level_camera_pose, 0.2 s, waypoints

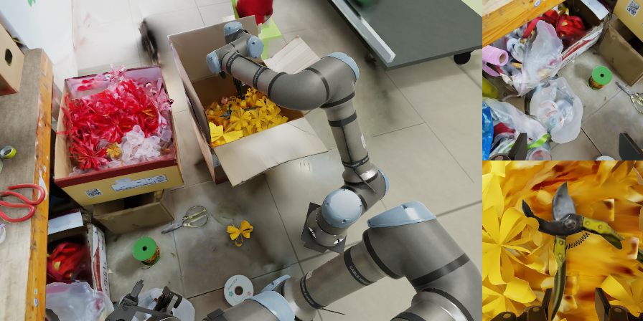R 0 1010 956, 11 96 -25, -34 28 90, 44. L -190 670 11, -45 87 18, 37 0 93, 87. Camera 1299, 0 86 51, 100 0 0
R500752489511596475466528590044 L452668253455587518537500593087

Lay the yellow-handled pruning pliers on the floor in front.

R497757482514594468466535587041
